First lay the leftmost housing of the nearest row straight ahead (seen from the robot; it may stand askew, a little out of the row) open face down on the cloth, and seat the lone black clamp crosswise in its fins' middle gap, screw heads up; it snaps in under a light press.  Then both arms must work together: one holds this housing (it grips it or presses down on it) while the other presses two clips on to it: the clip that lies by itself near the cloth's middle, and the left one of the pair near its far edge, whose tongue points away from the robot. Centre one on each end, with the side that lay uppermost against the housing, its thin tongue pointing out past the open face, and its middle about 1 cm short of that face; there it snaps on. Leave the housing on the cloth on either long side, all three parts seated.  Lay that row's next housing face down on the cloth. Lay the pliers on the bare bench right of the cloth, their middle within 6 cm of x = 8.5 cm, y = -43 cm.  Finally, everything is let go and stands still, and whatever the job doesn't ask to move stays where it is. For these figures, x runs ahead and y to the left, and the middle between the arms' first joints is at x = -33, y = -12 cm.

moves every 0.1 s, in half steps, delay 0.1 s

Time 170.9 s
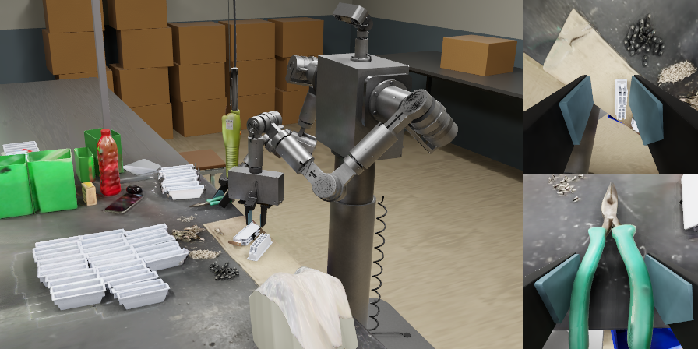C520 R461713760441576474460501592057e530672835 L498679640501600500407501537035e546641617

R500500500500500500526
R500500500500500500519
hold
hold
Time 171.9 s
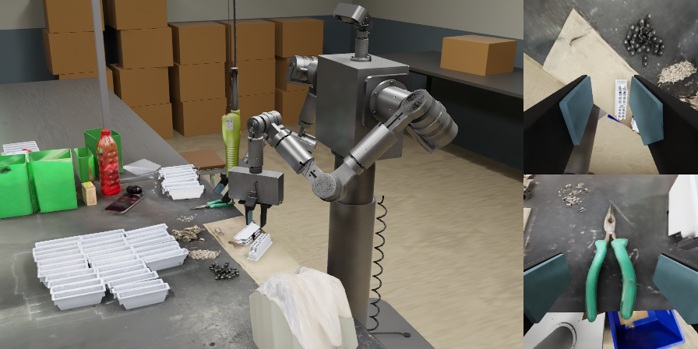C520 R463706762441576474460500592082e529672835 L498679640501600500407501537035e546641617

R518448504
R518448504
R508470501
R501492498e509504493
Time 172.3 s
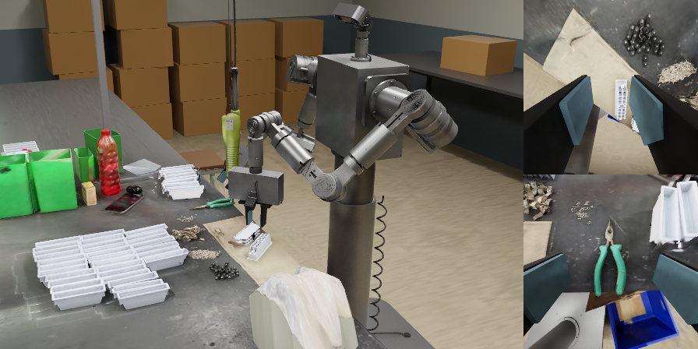C520 R466696763441576474460500592082e528672833 L498679640501600500407501537035e546641617

Re510504495
hold
hold
hold
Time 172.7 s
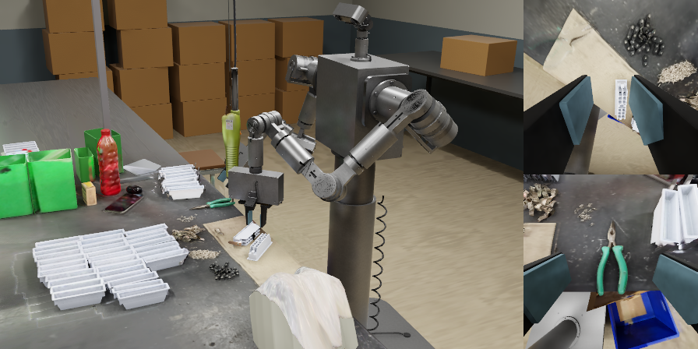C520 R467695762441576473460501592082e529673832 L498679640501600500407501537035e546641617

hold
hold
hold
hold
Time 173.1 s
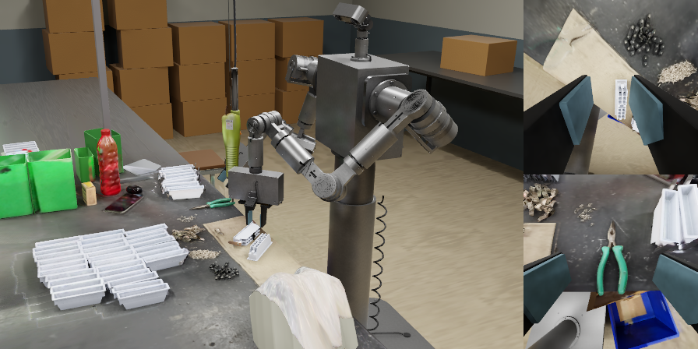C520 R467695762441576473460501592082e529673832 L498679640501600500407501537035e546641617

hold
hold
hold
hold
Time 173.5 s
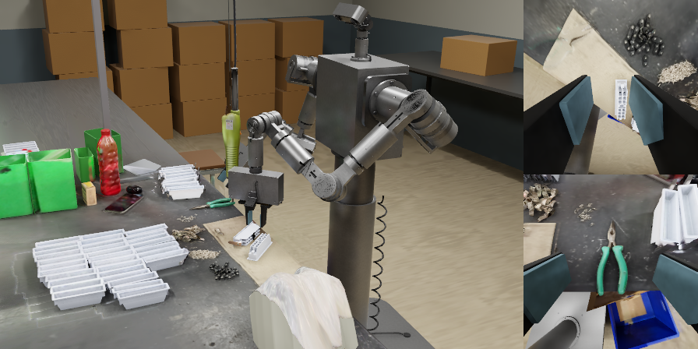C520 R467695762441576473460501592082e529673832 L498679640501600500407501537035e546641617

hold
hold
hold
hold
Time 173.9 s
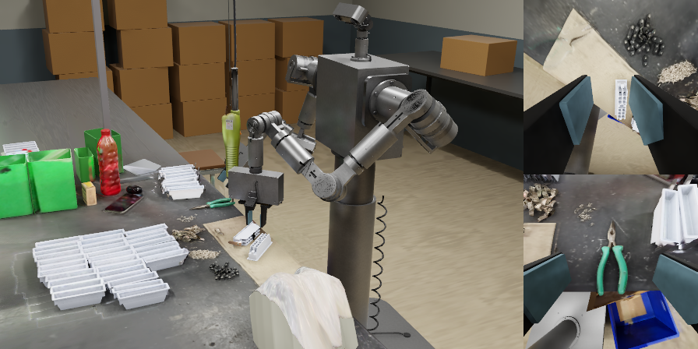C520 R467695762441576473460501592082e529673832 L498679640501600500407501537035e546641617

done
